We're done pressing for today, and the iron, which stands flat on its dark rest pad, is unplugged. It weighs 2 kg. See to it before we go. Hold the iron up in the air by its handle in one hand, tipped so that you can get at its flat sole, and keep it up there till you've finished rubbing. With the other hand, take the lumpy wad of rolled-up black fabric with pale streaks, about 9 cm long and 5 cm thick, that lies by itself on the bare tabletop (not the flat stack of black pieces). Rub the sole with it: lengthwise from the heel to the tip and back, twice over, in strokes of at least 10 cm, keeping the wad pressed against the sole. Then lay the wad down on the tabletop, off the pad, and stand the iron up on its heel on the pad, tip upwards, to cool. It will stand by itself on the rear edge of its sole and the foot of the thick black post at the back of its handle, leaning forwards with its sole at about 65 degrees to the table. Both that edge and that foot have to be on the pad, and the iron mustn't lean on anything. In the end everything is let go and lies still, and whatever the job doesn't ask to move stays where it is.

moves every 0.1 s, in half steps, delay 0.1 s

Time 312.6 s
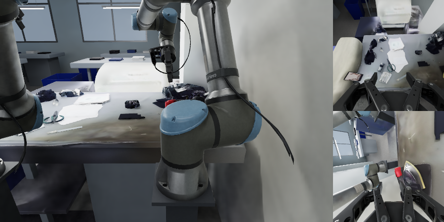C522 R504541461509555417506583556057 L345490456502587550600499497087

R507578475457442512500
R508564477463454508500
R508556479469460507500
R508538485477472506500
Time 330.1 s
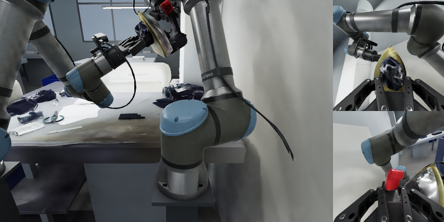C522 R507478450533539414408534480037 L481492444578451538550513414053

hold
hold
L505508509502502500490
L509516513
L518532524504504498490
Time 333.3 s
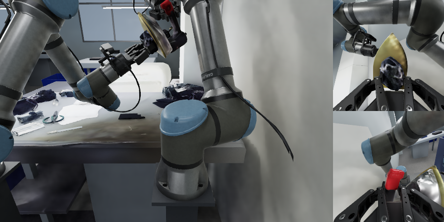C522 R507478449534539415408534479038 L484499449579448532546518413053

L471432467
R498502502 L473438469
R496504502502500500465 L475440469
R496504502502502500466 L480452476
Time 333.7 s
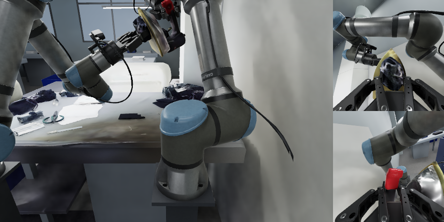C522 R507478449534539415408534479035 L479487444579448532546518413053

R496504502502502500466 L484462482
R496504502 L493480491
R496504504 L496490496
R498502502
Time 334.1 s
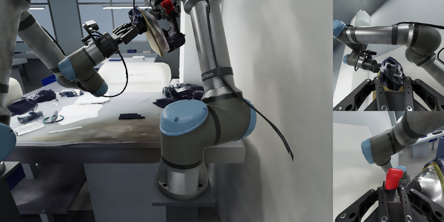C522 R507478449534540415408534479035 L476481441579448532546518413053

R498502502
R498502502
R498502502
R498502502
R498504502
R498504502
R498504502
R498504502
R498504502
R498504502
R498502502 L506510505
R498502502 L509522511
R498502502 L518540520
R496502500 L522552524
R496502500 L525556527
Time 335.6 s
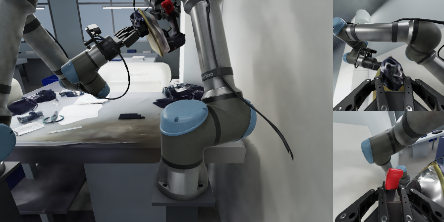C522 R507478450534540415408534480035 L478485443579448531546518413053

R496502500 L525556527
R496502500 L531560531
R494502499 L535566534
R496502500 L539568536
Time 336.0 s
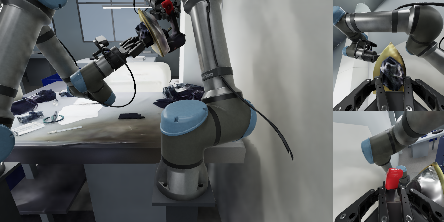C522 R507478450534540415408534480036 L482495447579448531546518413053

R494500499498500502464 L537566534
R490500497498502502464 L531562531
R492500499498500502464 L529558529
R494502499 L524546523
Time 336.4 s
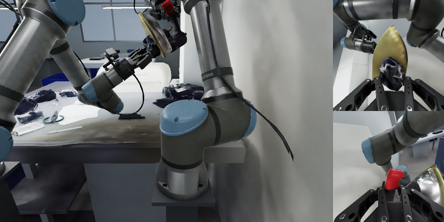C522 R507478450534540415408534479037 L488506453579448531546518413053

R494502499 L518536518
R496502500 L511520509
R496502500 L506512505
L502504500
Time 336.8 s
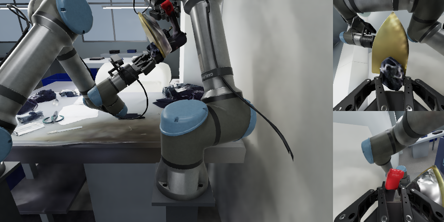C522 R507478450534540415408534479037 L491511456579448531546518413053

L502504500
L502504500
L502504500
L502504500
L502504500
L502504500
L502504500
L502504500
L502504500
L502504500
L497494494
L491482489
L482464480
L474450475
L471438469
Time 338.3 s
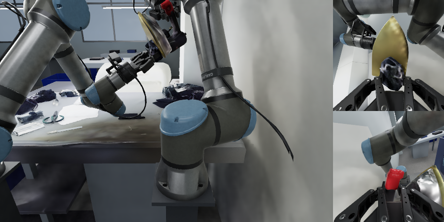C522 R507478449534540415408534479037 L489508454579448532546518413053

L469436467
L469434467
L469434467
L471436469
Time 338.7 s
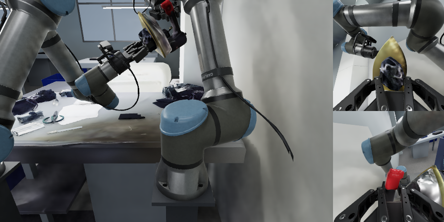C522 R507478449534540415408534479037 L483497448579448532546518413053

L473438471
R496502502500502500464 L475442471
R496504502502502500466 L477444474
R496504502502502500466 L482456478
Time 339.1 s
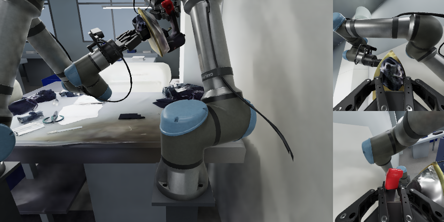C522 R507478449534539415408534479035 L478486443579448532546518413053

R496504502502500500466 L488464483
R496504502 L498494496
R496502502 L505514507
R496504502 L516540520
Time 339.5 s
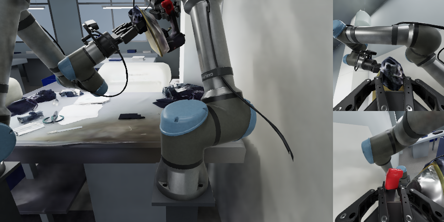C522 R507478449534540415408534479035 L476481441579448532546518413053

L523552526
L527560529
R496500500 L527556527
R496500500 L531560529
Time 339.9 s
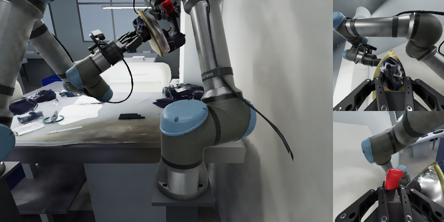C522 R507478450534540415408534479035 L480490445579448531547518413053

R496500500 L537566534
R494502499 L537570536
R496502500 L542566538
R488500497 L531562531
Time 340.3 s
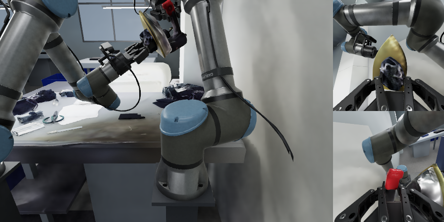C522 R508478450535540415409534479036 L485500450579448531546518413053

R492500499 L531560531
R494500499 L524548524
R494500499 L520538518
R494502499 L509520507
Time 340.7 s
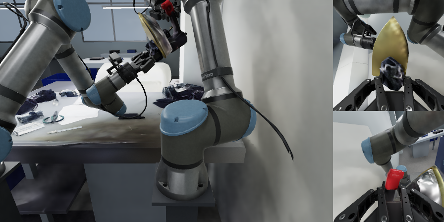C522 R507478450534540415408534479038 L490510455579448531546518413053

R496502500 L506510505
hold
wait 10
L484514494
L467526487
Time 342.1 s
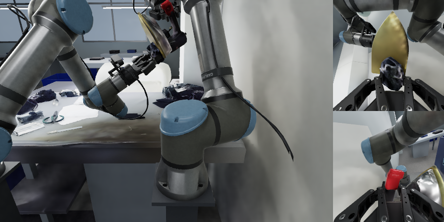C522 R507478450534540415408534479038 L491511456579448531546518413053

L451542489495500510490
L448548499490498517490
L460546522482498536490
L476540540477498548490
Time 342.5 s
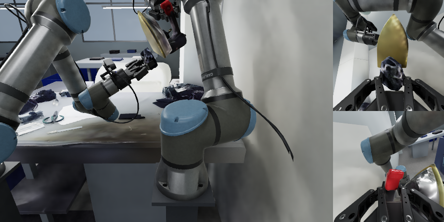C522 R507478450534540415408534479037 L483518455583455534545518413053

L484544563474498560490
L483552573472498561490
R506510501498502500490 L475560584471498563490
R510520499496502500490 L471564588471498563490
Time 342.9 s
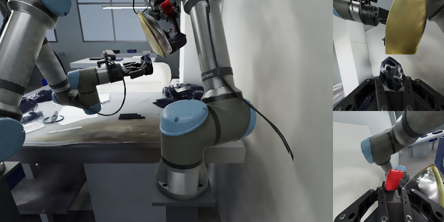C522 R507478450534540415408534479037 L480527466592493539540518410052

R520540500494502501490 L464570595471498563490
R524550498492502501490 L462574597471498563490
R534568497490504503490 L456576600471498563490
R539578496488506501490 L452580600471498565490
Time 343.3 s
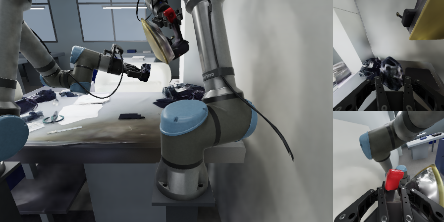C522 R510486450533536413408532479037 L474540483585537537534516407052

R545590496488506503490 L446584599471498565490
R547592495488504503490 L444586597471498565490
R547598497486504503490 L443588591471498563490
R547598497486504503490 L441592587470498563490
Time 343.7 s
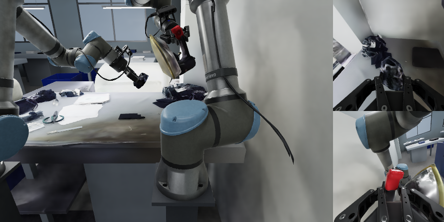C522 R518502449529530409407529479037 L464554501562574528529512405052

R546598499486506503490 L438592576469498565490
R547598497486506503490 L435592570469498565490
R547598497484506500490 L436594558470498563490
R547598497486506503490 L436594552472498559490
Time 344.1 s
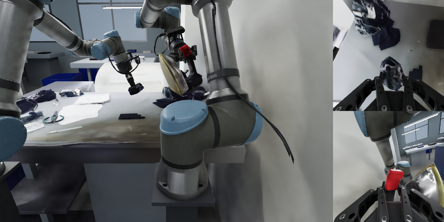C522 R526520448526521406406526480037 L453570514526596512527505404052

R544594498486504503490 L455594532479498544490
R542592498488504503490 L470594519487498529490
R532584499490504501490 L489578505493500511490
R526578499492504501490 L496560504
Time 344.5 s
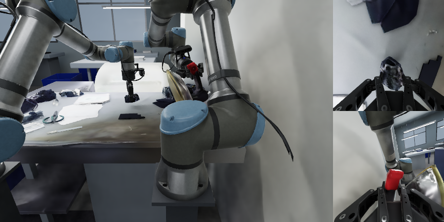C522 R534537448523514404405523481037 L445586520501600501528500404052

R512564499 L500544500
R508558499 L500542498
R502544500 L500526498500500500536
R500536500 L500516498500500500536
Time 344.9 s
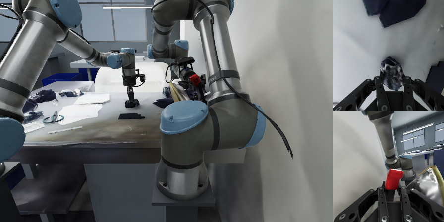C522 R536549448522511403404522481037 L445593521500600500527500404052

R500518500 L498510496500500500536
R500508498 L498508496498500500530
L500506498498500500518
L500502500500500500506
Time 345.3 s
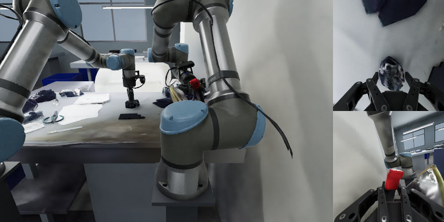C522 R536552448522511403404522481037 L445595520500600500527500404084

hold
L498504498
hold
hold
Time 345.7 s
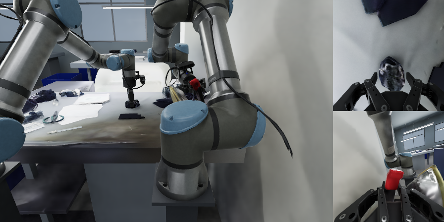C522 R536552448522511403404522481037 L445595520500600500527500404087

R496506500 L500480500
R494512497500500498490 L500462500
R490520497 L498430502
R488522497498500496490 L496414502
R488522497 L480394502
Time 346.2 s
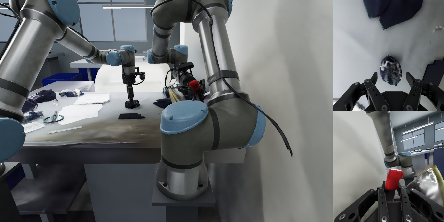C522 R535554447522511403405523481037 L445588520500600500527500404087

R490518497 L466388503
R494514499 L455396504
R498512500 L457410504
R500510500 L466436503
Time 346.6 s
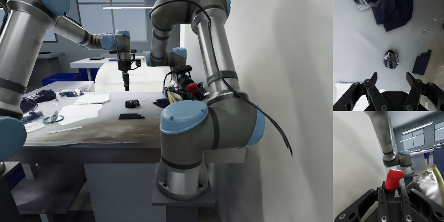C522 R534557447522510403405524481037 L439569520500600500527500404087

R500510500 L474450501
R500510500 L488474501
R500512500 L494488501
R500508500
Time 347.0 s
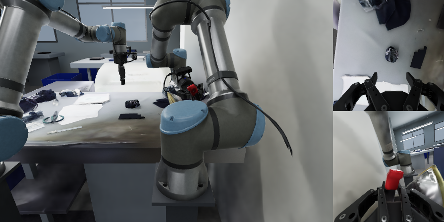C522 R534558447522510403405524481037 L435561520500600500527500404087

R498508502
R498508502
R498508502
R498508502
R498508502
R498508502
R498508502
R498508502
R498508502
R498508502
R498508502
R498508502
R498508502502500498522
R498508500502500498522
R498508500502500498522
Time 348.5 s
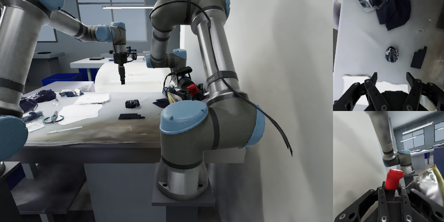C522 R534558447522510403405524481039 L435561520500600500527500404087

R500506500500500500517
R500504502500500500505
hold
R494500521
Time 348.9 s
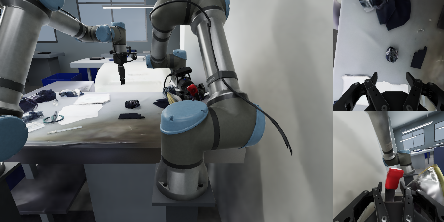C522 R534559447522510403405525481059 L435561520500600500527500404087

R490498543
R485490567
R484484575
R485454571
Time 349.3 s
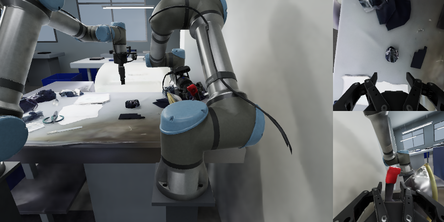C522 R532558457522510403405525481059 L435561520500600500527500404087

R486430561
R487408549
R489404545
R492420535
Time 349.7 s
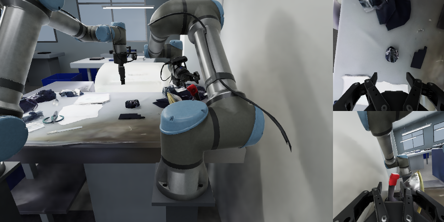C522 R530545466522510403405525481059 L435561520500600500527500404087

R495440526
R497474512
R497490506
hold
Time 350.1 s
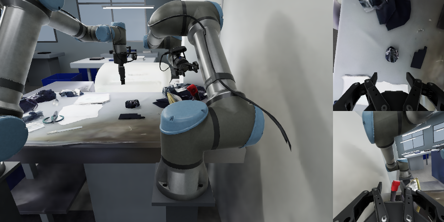C522 R529535470522510403405525481059 L435561520500600500527500404087

hold
hold
hold
hold
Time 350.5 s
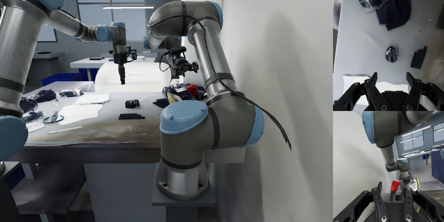C522 R529536470522510403405525481059 L435561520500600500527500404087

hold
hold
hold
hold
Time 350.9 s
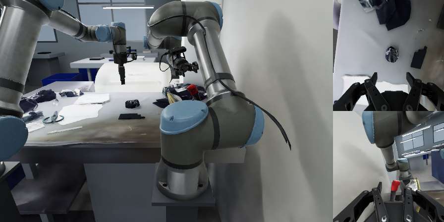C522 R529536470522510403405525481059 L435561520500600500527500404087

hold
hold
hold
hold
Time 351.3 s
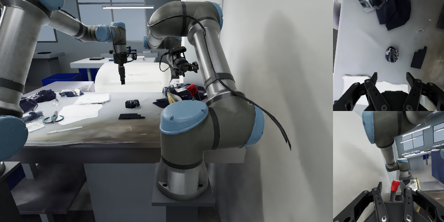C522 R529536470522510403405525481059 L435561520500600500527500404087

done
